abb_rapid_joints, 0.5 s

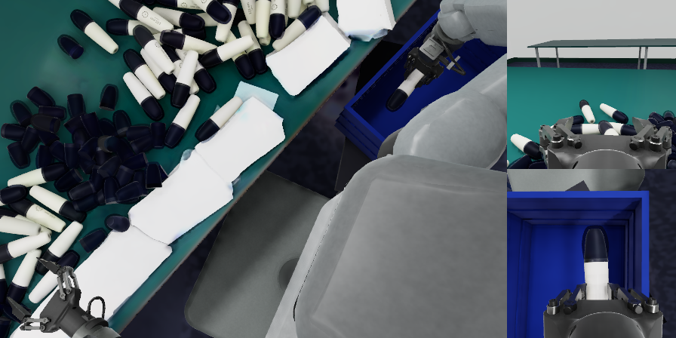R joints 35 -30 -128 79 -6 19 -31, -43 -587 -87, -2 17 -99, 95 -30 -7, 31. L joints 75 -76 -31 -117 -9 28 4, 530 211 217, 95 -15 -27, -16 -99 -1, 89. Camera 154 -13 1210, 7 -15 -99, -91 -41 0
T_ROB_R: MoveAbsJ [35.5,-30.1,-128.5,79.0,-6.3,19.5,-31.1], vmax, fine, tool0;
T_ROB_R: g_MoveTo 31.1;
T_ROB_L: MoveAbsJ [74.6,-75.8,-31.2,-117.0,-9.3,28.4,4.3], vmax, fine, tool0;
T_ROB_L: g_MoveTo 89.4;

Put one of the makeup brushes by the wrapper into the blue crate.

T_ROB_R: MoveAbsJ [43.3,-30.2,-136.2,72.8,-7.9,21.9,-29.4], vmax, fine, tool0;
T_ROB_R: g_MoveTo 0.0;
